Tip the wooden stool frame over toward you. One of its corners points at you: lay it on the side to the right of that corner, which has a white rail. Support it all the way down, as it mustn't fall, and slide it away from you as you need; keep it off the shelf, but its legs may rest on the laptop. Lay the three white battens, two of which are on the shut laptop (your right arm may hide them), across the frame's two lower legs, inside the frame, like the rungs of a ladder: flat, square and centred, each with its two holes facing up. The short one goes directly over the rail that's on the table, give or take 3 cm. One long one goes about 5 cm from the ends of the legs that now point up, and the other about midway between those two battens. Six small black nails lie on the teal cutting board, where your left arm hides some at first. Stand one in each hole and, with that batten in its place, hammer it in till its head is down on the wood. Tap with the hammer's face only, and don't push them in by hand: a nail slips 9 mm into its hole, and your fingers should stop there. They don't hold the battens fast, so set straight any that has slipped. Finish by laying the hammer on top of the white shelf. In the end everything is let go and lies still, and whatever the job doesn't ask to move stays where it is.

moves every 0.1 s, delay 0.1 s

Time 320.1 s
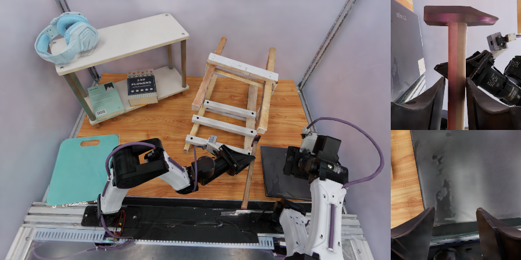C556 R596684332511582556598500481055 L557673338583496555496400498022

L502492500
L500494500
L500495500
L500496500
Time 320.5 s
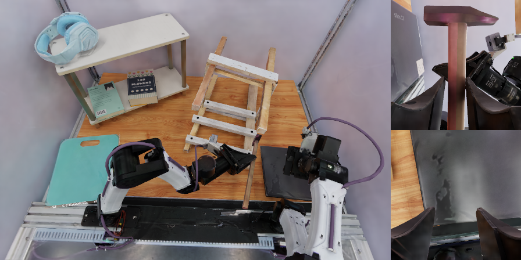C556 R596684332511582556598500481055 L557672338583495555496400498022

L500496500
L489491499502503497490
L478486498503505494490
L458491502502505497490
L442500507501505501490
L436503515502501511490
L439503520503499518490
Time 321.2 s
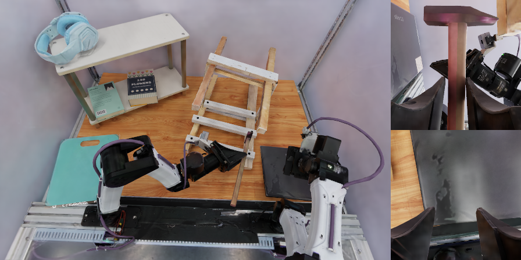C556 R596684332511582556598500481055 L546670341584494554495400497022

L448490518505499524490
L454485517507499529490
L459477517508498530490
L465471519508498529490
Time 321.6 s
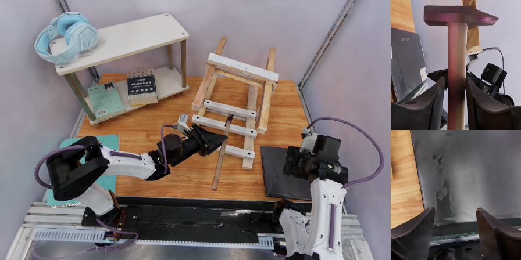C556 R596684332511582556598500481055 L528655349581498559505401489022

L468465524509497527490
L467463526509497526490
L464469529510496528490
L463474531510496529490
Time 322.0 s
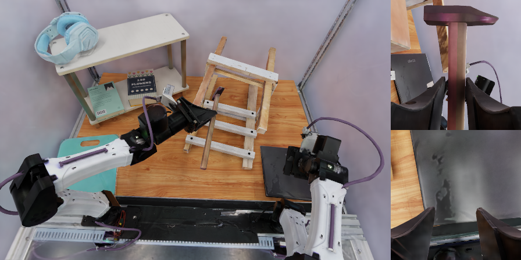C556 R596684332511582556598500481055 L516631358576500565520405477022

L460480535510495531490
L458484538511494532490
L453494546512491535490
L450504555512489537490
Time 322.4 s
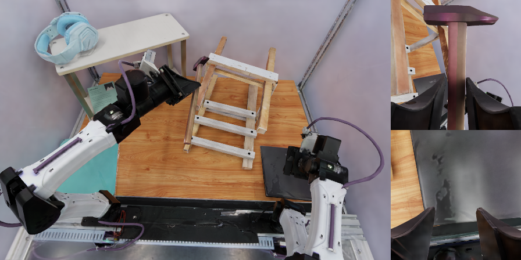C556 R596684332511582556598500481055 L501612370567503574541416466022

L448522564508487541490
L445534568505487543490
L444535568502488543490
L442530567501489542490
